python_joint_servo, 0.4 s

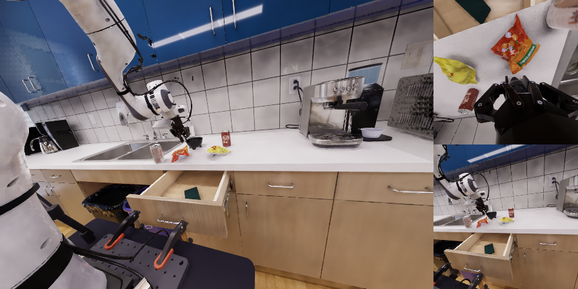R joints 8 18 2 -123 -20 158 36, 637 98 276, 32 -7 -94, 19 98 0, 45. Camera -11 -343 464, 89 33 -30, 30 -94 -14
arm.servo_j([0.132, 0.317, 0.028, -2.147, -0.347, 2.758, 0.623])
arm.gripper.move(0.045)

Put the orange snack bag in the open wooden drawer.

arm.servo_j([0.163, 0.320, 0.019, -2.136, -0.361, 2.757, 0.669])
